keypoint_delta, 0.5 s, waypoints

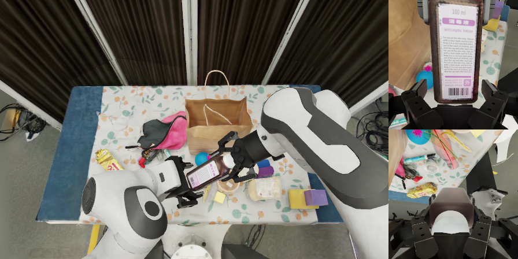R 53 616 141, -72 64 -26, 35 1 -94, 57. L -18 679 115, 60 77 22, 34 -1 -94, 82. Camera 874, -3 92 38, 100 3 0

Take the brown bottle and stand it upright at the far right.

R525485511519505461494506536 L470481502499498485503502496
